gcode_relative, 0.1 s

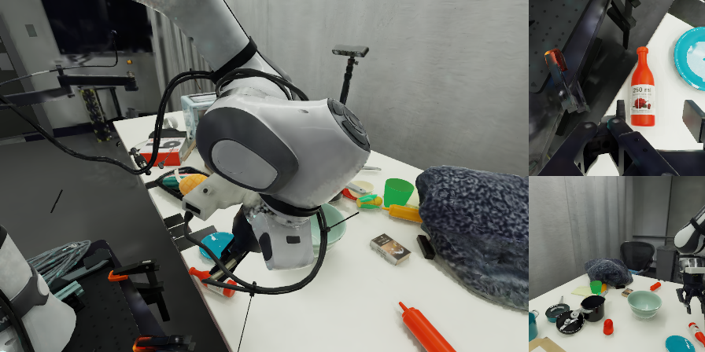R 331 -98 95, -27 45 -85, 85 53 1, 58. Camera 212 -412 470, 47 72 -50, 84 -55 0

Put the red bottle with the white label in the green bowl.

G91 G1 X0.1 Y0.1 Z0.4 A0.0 B0.0 C-0.2 S58.0
